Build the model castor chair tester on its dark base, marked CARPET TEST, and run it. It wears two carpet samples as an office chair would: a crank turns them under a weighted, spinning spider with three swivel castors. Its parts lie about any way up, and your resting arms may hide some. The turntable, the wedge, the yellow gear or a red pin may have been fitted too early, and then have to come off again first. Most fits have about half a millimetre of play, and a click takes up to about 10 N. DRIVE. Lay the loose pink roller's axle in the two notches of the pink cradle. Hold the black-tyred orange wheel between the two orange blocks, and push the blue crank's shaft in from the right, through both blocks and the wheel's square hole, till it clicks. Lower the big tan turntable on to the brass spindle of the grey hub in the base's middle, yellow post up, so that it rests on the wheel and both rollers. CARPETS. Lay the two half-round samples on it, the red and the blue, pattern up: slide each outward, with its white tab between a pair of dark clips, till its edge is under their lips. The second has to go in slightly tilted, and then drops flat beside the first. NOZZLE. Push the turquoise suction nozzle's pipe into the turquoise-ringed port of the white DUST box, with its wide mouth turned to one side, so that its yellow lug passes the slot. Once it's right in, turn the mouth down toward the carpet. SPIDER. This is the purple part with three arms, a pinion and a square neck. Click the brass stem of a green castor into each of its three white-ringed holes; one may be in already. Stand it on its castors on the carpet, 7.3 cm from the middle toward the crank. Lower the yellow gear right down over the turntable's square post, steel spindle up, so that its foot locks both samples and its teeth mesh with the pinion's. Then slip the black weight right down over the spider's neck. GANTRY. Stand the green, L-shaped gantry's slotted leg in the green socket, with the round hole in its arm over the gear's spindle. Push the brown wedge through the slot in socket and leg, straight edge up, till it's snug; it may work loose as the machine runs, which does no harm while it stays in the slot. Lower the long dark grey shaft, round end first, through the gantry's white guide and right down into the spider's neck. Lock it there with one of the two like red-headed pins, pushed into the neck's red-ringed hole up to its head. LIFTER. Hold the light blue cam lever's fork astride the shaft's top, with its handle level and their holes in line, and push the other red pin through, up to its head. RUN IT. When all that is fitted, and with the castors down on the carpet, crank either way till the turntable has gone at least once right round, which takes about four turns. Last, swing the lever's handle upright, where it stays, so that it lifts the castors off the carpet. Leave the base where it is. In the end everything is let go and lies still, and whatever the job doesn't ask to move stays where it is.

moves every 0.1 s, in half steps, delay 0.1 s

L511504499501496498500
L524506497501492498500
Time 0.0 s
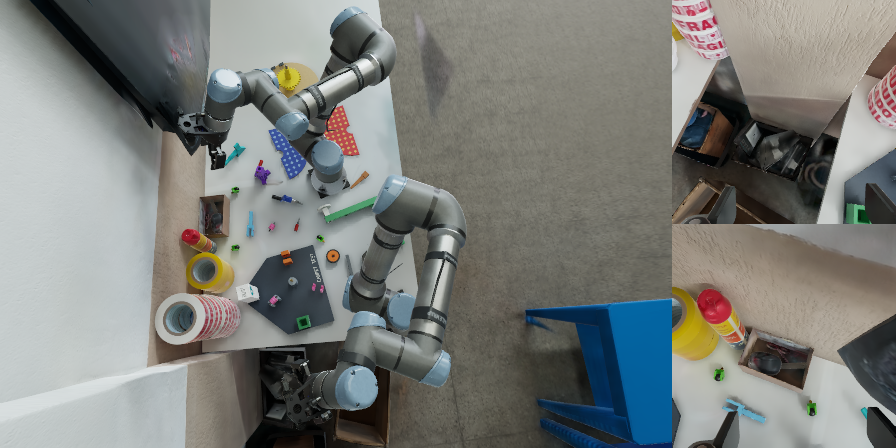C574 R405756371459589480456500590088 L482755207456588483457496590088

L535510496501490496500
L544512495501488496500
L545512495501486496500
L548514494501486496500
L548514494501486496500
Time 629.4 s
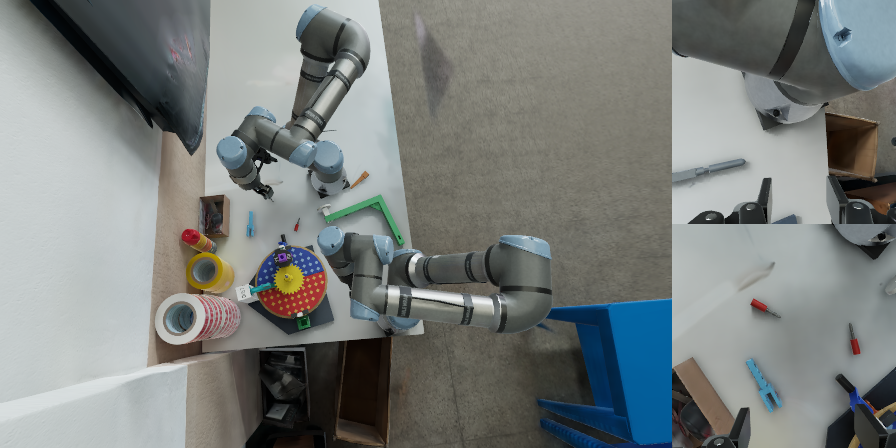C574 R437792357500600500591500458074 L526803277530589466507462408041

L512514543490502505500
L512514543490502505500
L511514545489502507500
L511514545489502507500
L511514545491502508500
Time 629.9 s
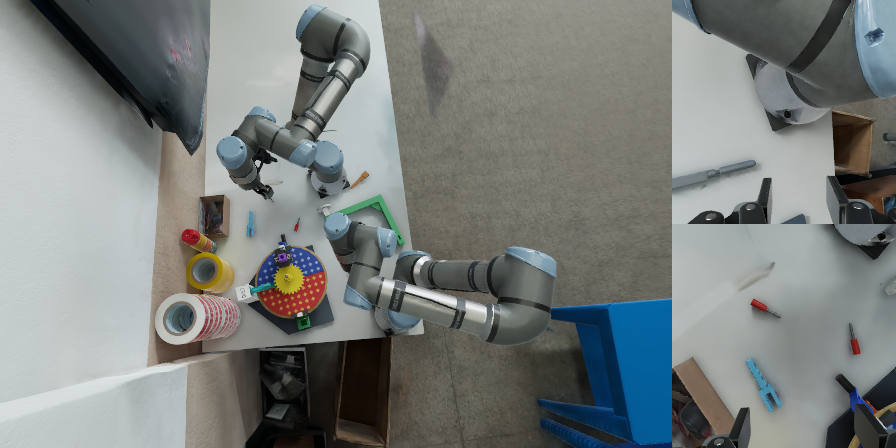C574 R437792357500600500591500458074 L528805283527588461507458410041

L511514545491502508500
L511514545491502508500
L510514541491500508500
L510514541493500508500
L510514543493500508500
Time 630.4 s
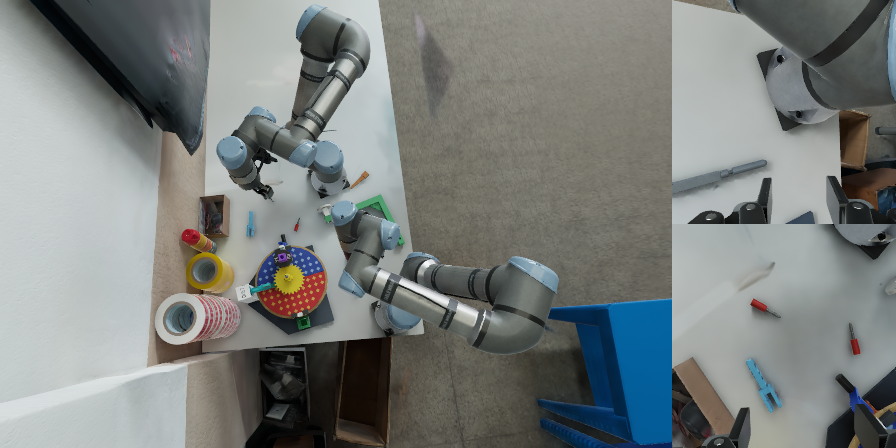C574 R437792357500600500591500458074 L530807290523587456508453412041

L510514543493502510500
L509514545493502510500
L511514545493502510500
L511514545493502510500
L511516545493502510500
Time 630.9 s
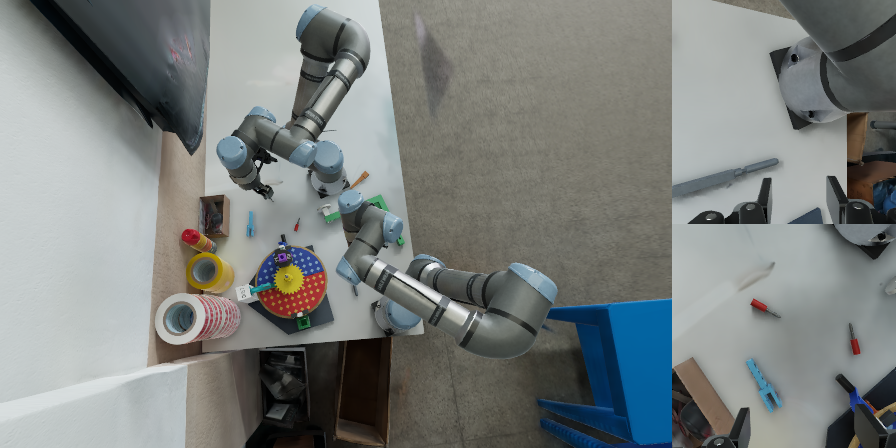C574 R437792357500600500591500458074 L531809296519586453510450414041

L512514543493502510500
L511514545494502511500
L509514545494502511500
L509516545496502513500
L511516545496502513500
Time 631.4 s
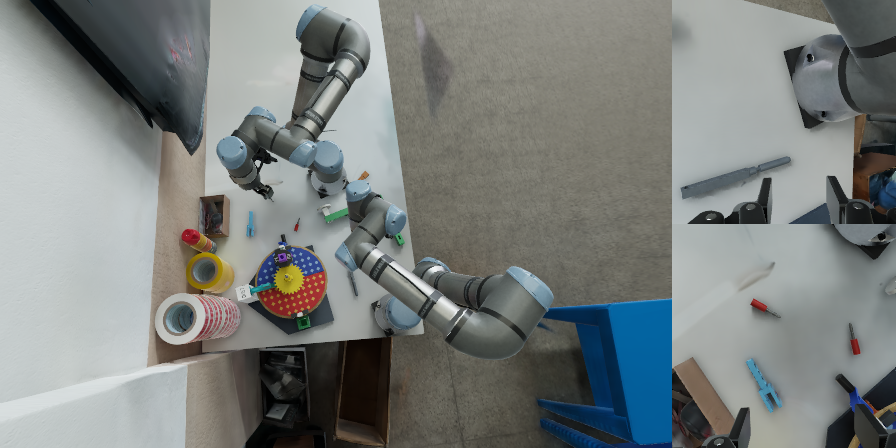C574 R437792357500600500591500458074 L533812303514585449511448415041

L511516545496502513500
L511516545496502513500
L511516545496502513500
L510516543496502511500
L510516543496502513500
